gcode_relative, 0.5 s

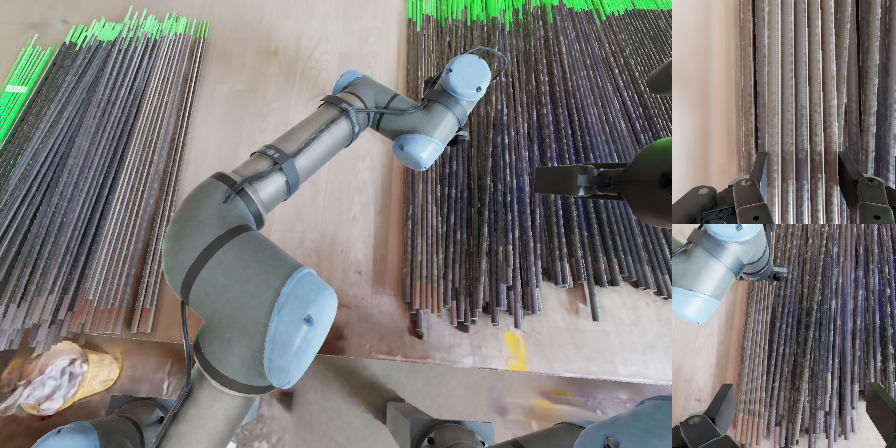R 379 -355 428, 49 3 -87, 2 -100 -2, 88. L 682 -272 54, 24 -1 -97, -3 -100 0, 48. Camera 163 -100 796, 38 5 -93, 6 -100 -3

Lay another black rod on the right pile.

T2 G91 G1 X-10.8 Y-20.1 Z-3.8 A0.1 B-0.2 C-0.3 S8.6
